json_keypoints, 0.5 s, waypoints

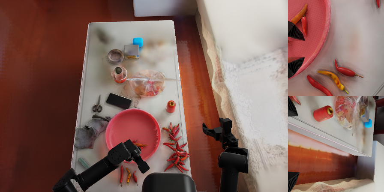R 480 -328 213, 79 23 -57, 27 -96 -1, 94. L 309 127 91, 2 2 -100, -58 81 0, 31. Camera 68 58 1440, 43 -1 -90, -3 -100 -1
{"right": {"points": [385.0, -355.4, 280.6, 465.0, -273.2, 213.4, 495.5, -383.5, 212.1]}, "left": {"points": [306.1, 124.6, 211.2, 294.2, 147.6, 91.3, 323.9, 105.9, 91.3]}}

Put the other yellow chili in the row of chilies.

{"left": {"points": [382.8, 100.6, 209.1, 359.3, 113.6, 89.2, 408.5, 95.3, 89.1]}}
